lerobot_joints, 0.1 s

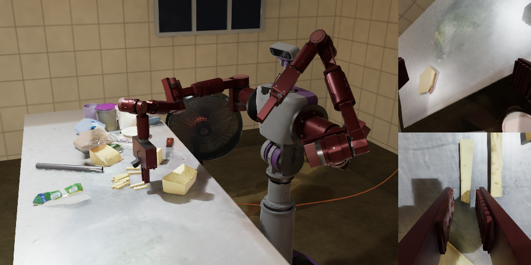R joints -4 96 31 -39 63 106 38, 610 -52 40, 0 1 -100, 4 -100 -1, 18. L joints -35 51 -42 -111 -101 128 -35, 363 379 394, 65 1 -76, -48 -77 -42, 92. Base. Camera 1040 1416 789, -39 -86 -34, -91 41 0
{"right_j1.pos": -3.6, "right_j2.pos": 96.0, "right_j3.pos": 31.2, "right_j4.pos": -39.0, "right_j5.pos": 62.8, "right_j6.pos": 106.0, "right_j7.pos": 38.0, "right_grip.pos": 20, "left_j1.pos": -34.8, "left_j2.pos": 51.3, "left_j3.pos": -41.8, "left_j4.pos": -111.2, "left_j5.pos": -100.8, "left_j6.pos": 128.0, "left_j7.pos": -34.7, "left_grip.pos": 100, "forward.pos": 0.0, "left.pos": 0.0, "turn_left.pos": 0.0}

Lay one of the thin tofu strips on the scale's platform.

{"right_j1.pos": -3.9, "right_j2.pos": 95.9, "right_j3.pos": 31.1, "right_j4.pos": -39.1, "right_j5.pos": 62.7, "right_j6.pos": 105.9, "right_j7.pos": 38.1, "right_grip.pos": 20, "left_j1.pos": -34.8, "left_j2.pos": 51.3, "left_j3.pos": -41.8, "left_j4.pos": -111.2, "left_j5.pos": -100.8, "left_j6.pos": 128.0, "left_j7.pos": -34.7, "left_grip.pos": 100, "forward.pos": 0.0, "left.pos": 0.0, "turn_left.pos": 0.0}
